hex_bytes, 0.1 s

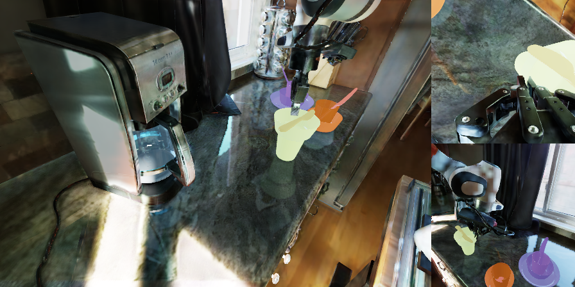R 236 295 547, -3 96 -26, -20 -26 -94, 2. Camera 420, 1 61 79, 100 -1 0

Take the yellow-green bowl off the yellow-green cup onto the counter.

800800800800800800FFF
